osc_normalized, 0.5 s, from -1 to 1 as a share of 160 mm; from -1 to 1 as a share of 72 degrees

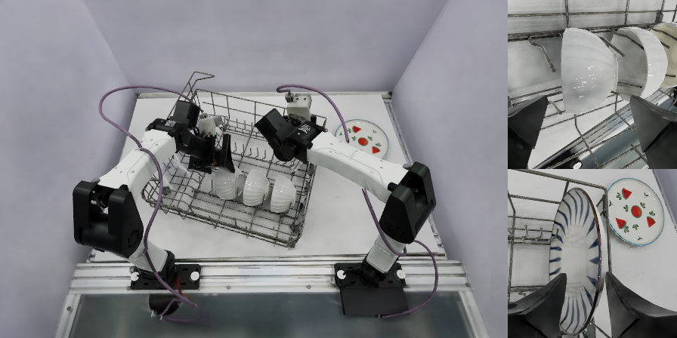R 371 -119 214, 78 -43 -46, -31 -89 32, 44. L 298 146 152, 21 -53 -82, -25 -84 48, 88. Camera -111 43 856, 50 0 -87, -1 -100 0

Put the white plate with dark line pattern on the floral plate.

[-0.002, -0.095, -0.157, -0.023, 0.026, -0.013, 0.00, 0.000, 0.000, 0.000, 0.000, 0.000, 0.000, -1.00]
